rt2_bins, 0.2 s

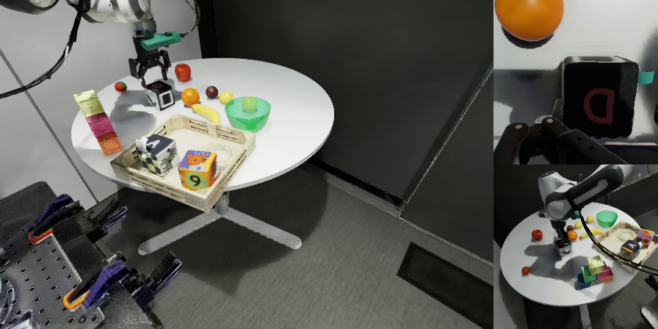R 647 419 91, -2 -1 -100, -100 -3 2, 88. Camera 206 -426 480, 55 50 -67, 66 -75 -2

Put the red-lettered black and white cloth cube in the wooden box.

0 128 128 121 128 128 128 0
